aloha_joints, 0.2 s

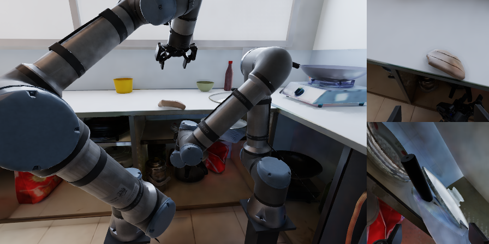R joints -2 -96 -130 -122 26 114, 382 -62 494, 89 -45 -9, -19 -54 82, 82. L joints -136 -57 -89 -101 124 -54, 203 90 882, 62 16 -76, 25 -97 0, 88. Camera -554 122 935, 93 -9 -35, -10 -100 0
[-2.377, -1.004, -1.553, -1.770, 2.170, -0.949, 1.00, -0.031, -1.674, -2.265, -2.135, 0.449, 1.982, 0.94]

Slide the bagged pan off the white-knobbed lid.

[-2.377, -1.004, -1.553, -1.770, 2.170, -0.949, 1.00, -0.106, -1.814, -2.165, -2.250, 0.419, 2.106, 0.85]
